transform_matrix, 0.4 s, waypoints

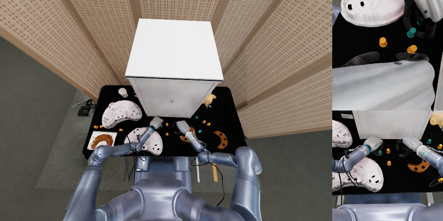R 383 -103 88, -16 60 -78, 96 27 1, 33, tips 5 100 112, -7 129 139, -14 88 86, -30 82 72, -47 87 67. L 430 7 16, -12 -31 -94, 93 -36 0, 16, tips -14 108 109, -3 124 138, 8 84 88, 24 83 75, 41 91 65. Camera 222 -24 901, 37 -1 -93, 0 -100 2
right matrix: -0.221 0.962 -0.158 0.383 0.752 0.271 0.601 -0.103 0.621 0.014 -0.784 0.088; gripper: 0.033; thumb: 0.005 0.100 0.112; index: -0.007 0.129 0.139; middle: -0.014 0.088 0.086; ring: -0.030 0.082 0.072; little: -0.047 0.087 0.067
left matrix: 0.343 0.931 -0.122 0.430 0.876 -0.364 -0.315 0.007 -0.338 0.001 -0.941 0.016; gripper: 0.016; thumb: -0.014 0.108 0.109; index: -0.003 0.124 0.138; middle: 0.008 0.084 0.088; ring: 0.024 0.083 0.075; little: 0.041 0.091 0.065

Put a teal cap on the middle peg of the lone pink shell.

right matrix: -0.219 0.967 -0.134 0.393 0.761 0.255 0.597 -0.094 0.611 0.029 -0.791 0.082; gripper: 0.039
left matrix: 0.341 0.932 -0.124 0.429 0.877 -0.363 -0.315 0.011 -0.339 -0.001 -0.941 0.029; gripper: 0.000
